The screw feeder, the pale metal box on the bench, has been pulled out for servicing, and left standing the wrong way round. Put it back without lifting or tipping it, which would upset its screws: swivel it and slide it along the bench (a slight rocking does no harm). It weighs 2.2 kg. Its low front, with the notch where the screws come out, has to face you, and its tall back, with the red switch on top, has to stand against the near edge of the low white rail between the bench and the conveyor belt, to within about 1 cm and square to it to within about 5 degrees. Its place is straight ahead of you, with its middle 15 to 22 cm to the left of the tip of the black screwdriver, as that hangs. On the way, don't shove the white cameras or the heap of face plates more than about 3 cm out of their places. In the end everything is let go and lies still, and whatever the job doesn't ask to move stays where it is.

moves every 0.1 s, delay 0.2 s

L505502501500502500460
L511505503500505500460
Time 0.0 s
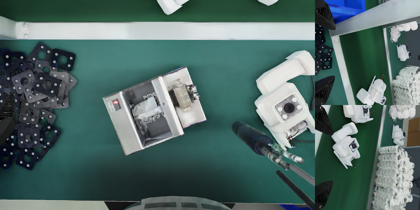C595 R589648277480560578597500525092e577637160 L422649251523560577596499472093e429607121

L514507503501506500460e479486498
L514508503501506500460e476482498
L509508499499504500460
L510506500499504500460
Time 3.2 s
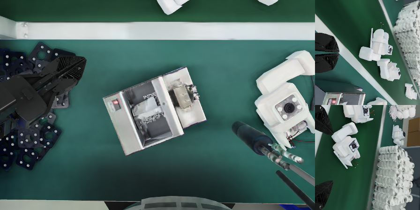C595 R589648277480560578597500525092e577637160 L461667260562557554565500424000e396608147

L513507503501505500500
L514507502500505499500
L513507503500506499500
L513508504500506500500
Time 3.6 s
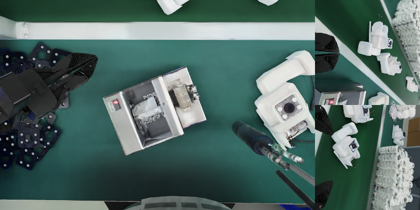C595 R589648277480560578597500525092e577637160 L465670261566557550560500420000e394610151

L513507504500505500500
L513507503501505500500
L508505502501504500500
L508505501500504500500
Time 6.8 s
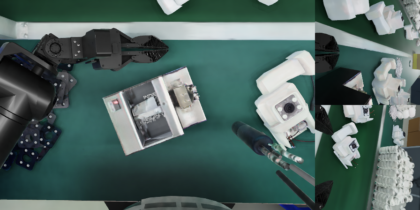C595 R589648277480560578597500525092e577637160 L502693268587549506507500400000e410632191

L507505502501503500500
L506503500
L505504500500502500500
L505503500500503499500
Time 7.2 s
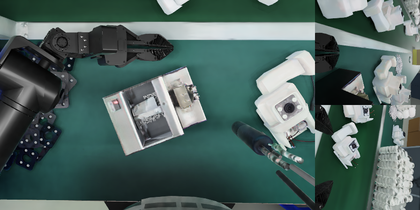C595 R589648277480560578597500525092e577637160 L505695268588548502502500400000e413633194

L505503501500503499500
L505504500500503500500
L505503500
L505502500500502500500
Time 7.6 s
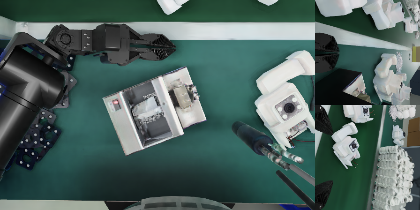C595 R589648277480560578597500525092e577637160 L506696268588548499499500400000e415633196

L505503500500503499500
L505503501500503499500
L505504501
L505503500500502500500
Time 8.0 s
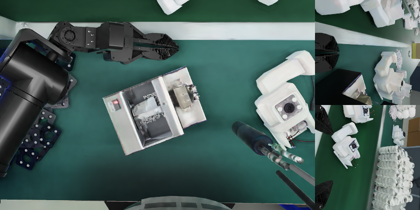C595 R589648277480560578597500525092e577637160 L508697268588547496495500400000e417634198

L505503500500503500500
L504502501
L503500500
hold
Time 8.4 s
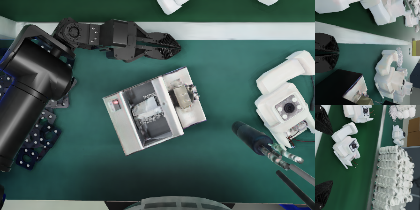C595 R589648277480560578597500525092e577637160 L509699268588547493493500400000e419634201

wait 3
L502502494
L504503488
L505505485
L502503486
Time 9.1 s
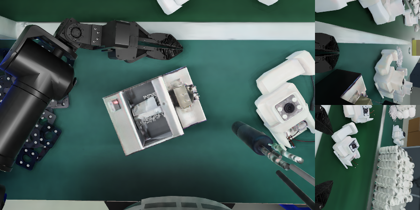C595 R589648277480560578597500525092e577637160 L510699267588547493492500400000e419634200

L501501488
L500499490
L500498492
L500497493
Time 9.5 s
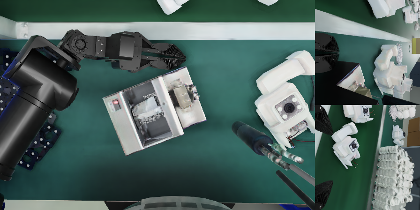C595 R589648277480560578597500525092e577637160 L512699262588547493492500400000e418635196

L501496491
L503496488
L505496486499503499500
L508498485499505499500
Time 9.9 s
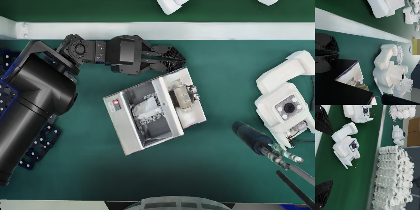C595 R589648277480560578597500525092e577637160 L512698261588548494493501400000e416634194

L509499484499506499500
L512499480499507498500
L513499478498508498500
L512499477498508498500
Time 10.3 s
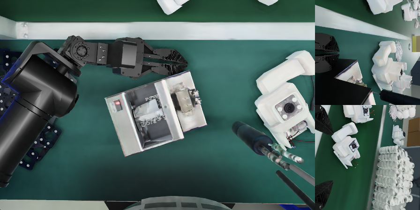C595 R589648277480560578597500525092e577637160 L513697259588548492491501400000e416634194

L511499478499508499500
L509499478499509499500
L511499477498509499500
L510499477498508499500
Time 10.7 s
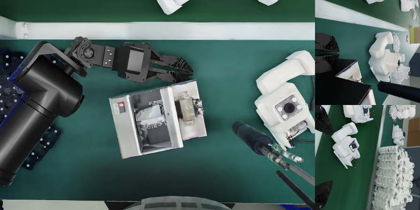C595 R589648277480560578597500525092e577637160 L516696253587546484481501402000e417635195

L510500477498508498500
L509499476498509498500
L508499477498509499500
L508500477499509499500
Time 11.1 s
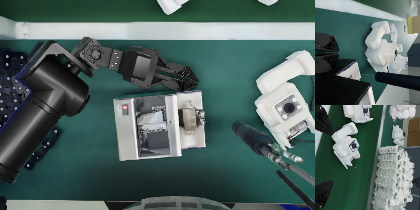C595 R589648277480560578597500525092e577637160 L519695248586544476473501404000e419635197

L509501477499508499500
L509501475498508499500
L510501474498509499500
L507500475498509499500
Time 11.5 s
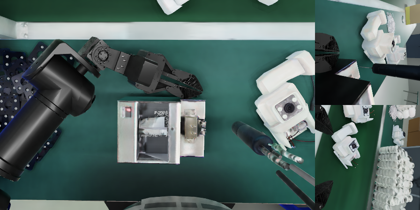C595 R589648277480560578597500525092e577637160 L522695242584543468464501407000e420636198

L503499477498508499500
L503500477498508499500
L504501477499508499500
L503500477499508499500
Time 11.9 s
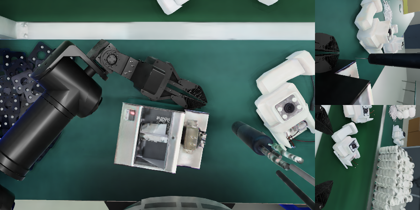C595 R589648277480560578597500525092e577637160 L524694236582542460456501410000e422636199

L502500476498509500500
L500499478498509500500
L500499471498511500500e506502500
L501500472498510499500
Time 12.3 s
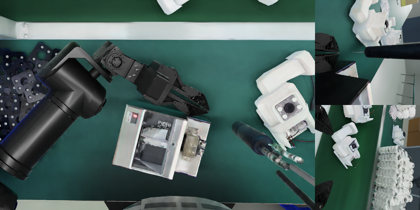C595 R589648277480560578597500525092e577637160 L525694231579541454450501414000e423636199

L500500477498508499500
L499501477498509500500
L498500477498509500500
L497500478498508500500
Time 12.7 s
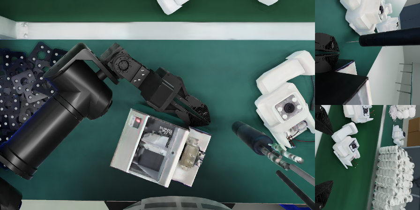C595 R589648277480560578597500525092e577637160 L526692224574539445440501420000e425637199

L496501478498508500500
L497502478499508500500
L496502480499507500500
L499503491498505501500
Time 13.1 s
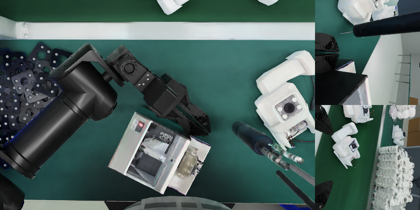C595 R589648277480560578597500525092e577637160 L526691218570538439434501425000e426637200

L502504501498503501500
L504504507
L507502509
L505488515501499500500
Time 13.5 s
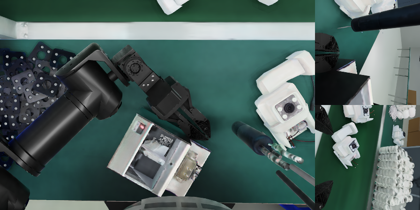C595 R589648277480560578597500525092e577637160 L526692216566537435430500429000e428637202

L501476520501497501500
L496464524502495501500e478492505
L491459522502494501500e473490503
L486457515502492500500
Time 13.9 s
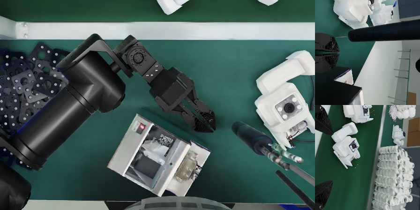C595 R589648277480560578597500525092e577637160 L528686222567538436432499427000e428636204

L482457509502491500500
L475460497501490501500
L472461491501489500500
L468468481500489500500
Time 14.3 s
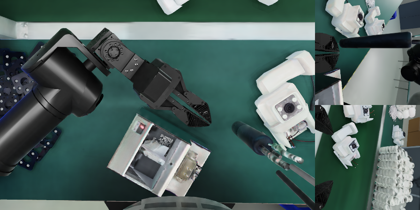C595 R589648277480560578597500525092e577637160 L522669227574540446441500419000e414632201

L467473477500489501500
L474484481500492501500
L484493488500496501500
L490496491500497500500e489490484
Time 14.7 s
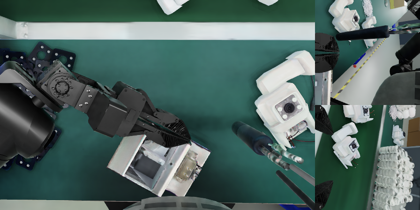C595 R589648277480560578597500525092e577637160 L511656221582540458454500411000e397623188

L491496492500497500500
L490496492500497500500
L489495492500497500500
L489496492500497501500
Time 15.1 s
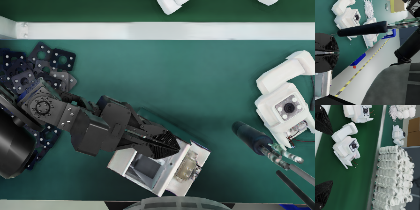C595 R589648277480560578597500525092e577637160 L506654217584540462459500409000e391617181

L491497493500497501500
L492498492500497500500
L491499491500497500500
L490499490500497500500
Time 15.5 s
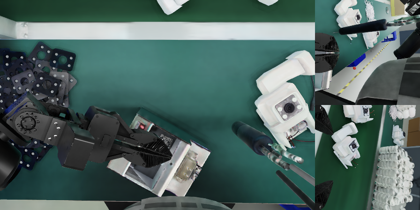C595 R589648277480560578597500525092e577637160 L503653214585540466463500407000e387611178

L490499490500497501500
L490499490500497501500
L491498490500497500500
L491499489499497500500
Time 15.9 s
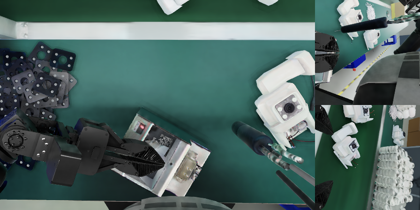C595 R589648277480560578597500525092e577637160 L499652211587540471468500405000e382602174

L492500490
L492501491500498501500
L492502491500496501500
L491502488500497501500e497485486
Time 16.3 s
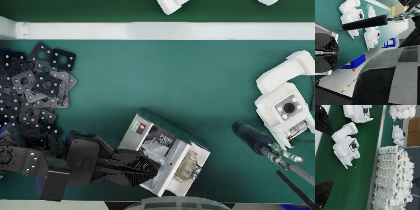C595 R589648277480560578597500525092e577637160 L496652207588540474472500404000e378594172

L491502488500497501500e501490480
L492501491500496500500
L492502491500496500500
L492502491499496500500
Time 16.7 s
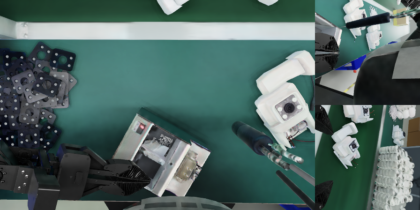C595 R589648277480560578597500525092e577637160 L493653203589541478476500403000e377588166

L494501492
L495504492500497500500
L494506491501496501500
L493507490500495501500
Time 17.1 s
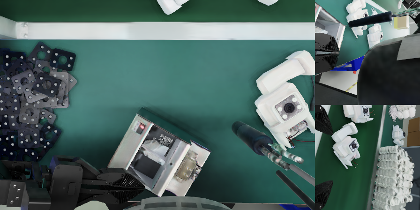C595 R589648277480560578597500525092e577637160 L490653199589541482480500402000e379585158

L492506491499496501500
L491507491499496501500
L490507491500496501500
L491506492500496501500
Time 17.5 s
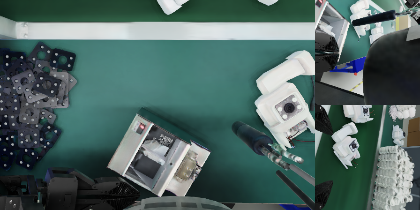C595 R589648277480560578597500525092e577637160 L488656195590542487486500401000e381582150

L493508493500496501500
L495511493500496501500
L495513491499496501500
L496512491499496501500
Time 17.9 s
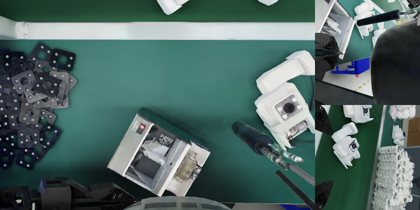C595 R589648277480560578597500525092e577637160 L485659192590543492491500400000e384580144

L496512491500496501500
L496511491500496501500
L497509492499497501500
L499510494499497501500
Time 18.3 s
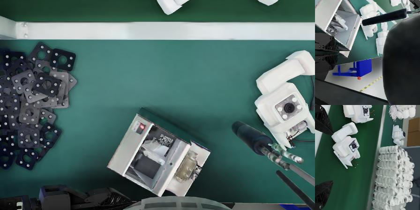C595 R589648277480560578597500525092e577637160 L484663189590544496495501400000e386579141

L500513495500497501500
L501514495500497501500
L501514495500498501500
L501513495500498501500
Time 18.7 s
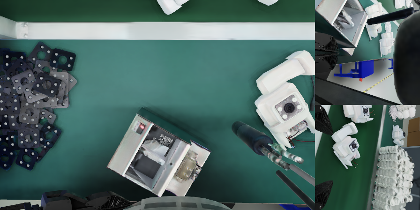C595 R589648277480560578597500525092e577637160 L483668186589546500500500400000e388579138

L501513496500497502500
L501510497
L502511498
L503514499500498501500
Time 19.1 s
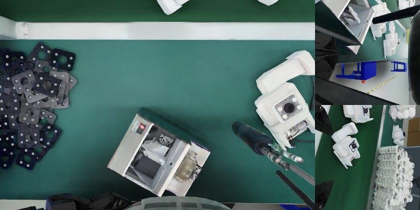C595 R589648277480560578597500525092e577637160 L483673184588548502503500400000e390582137

L504514498e508510494
L505514497499498502500
L505514498
L505513499500498501500
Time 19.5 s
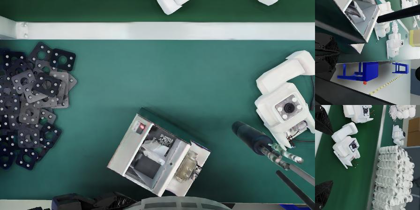C595 R589648277480560578597500525092e577637160 L485679183587549504505500400000e392585135

L503512499
L504511499500499501500
L505512500500499502500
L505513500
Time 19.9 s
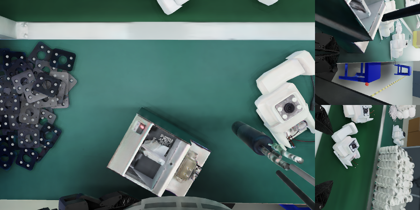C595 R589648277480560578597500525092e577637160 L487683182586551505506500400000e394588134

L505511500500499501500
L504511500
L504509500500499501500
L504509501
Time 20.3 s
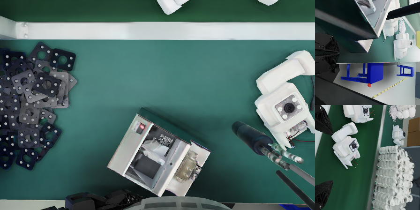C595 R589648277480560578597500525092e577637160 L489688181585552506507500400000e396592133

L504508501
L503507500500499501500
L501504500
L502504500
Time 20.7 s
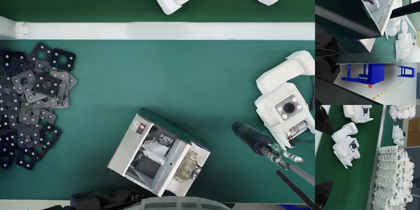C595 R589648277480560578597500525092e577637160 L490691181584553507508500400000e398594133

L502505501
L502505501500500501500
L502505501
L503505501
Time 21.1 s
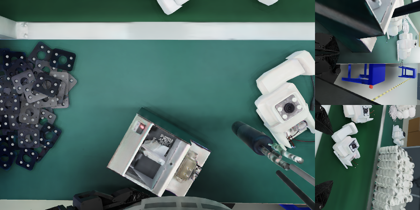C595 R589648277480560578597500525092e577637160 L491693181584554507508500400000e399595132

L502505500500499501500
L502505500
L503504500
L502505500
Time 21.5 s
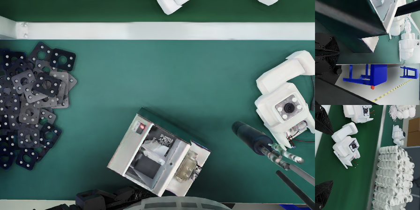C595 R589648277480560578597500525092e577637160 L492694181583555507508500400000e400597132

L502506500
L502505501
L502504501500500501500
L501503501
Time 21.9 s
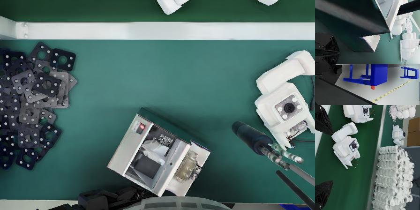C595 R589648277480560578597500525092e577637160 L493696181583555507509500400000e401598132

hold
hold
hold
L500500500
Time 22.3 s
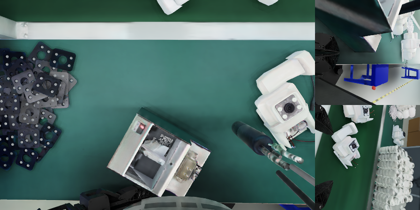C595 R589648277480560578597500525092e577637160 L493697181583556507509500400000e401599132

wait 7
L502503504500506500500
L505507509500513500500
L504508511501511500500
L505505511501507500500
L505504509499506500500
L502500511500503500500
